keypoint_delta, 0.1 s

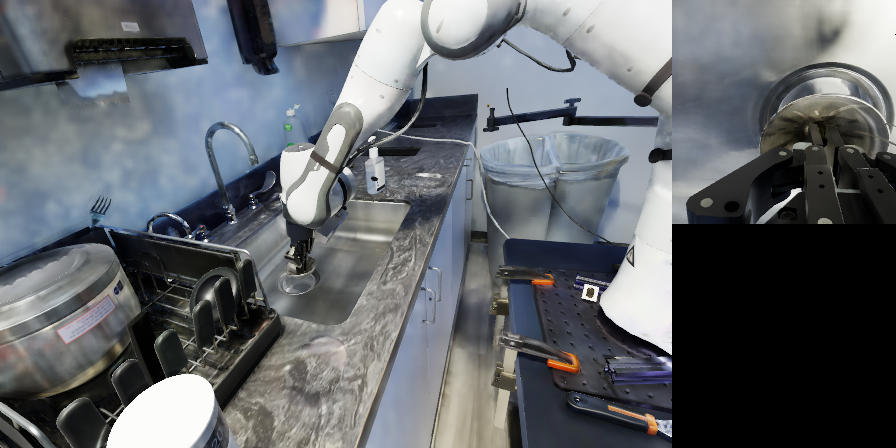R -166 505 745, -17 98 8, -40 1 -92, 9. Camera 402, -6 46 89, 99 14 0

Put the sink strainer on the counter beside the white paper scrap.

R543475504497500494501500512
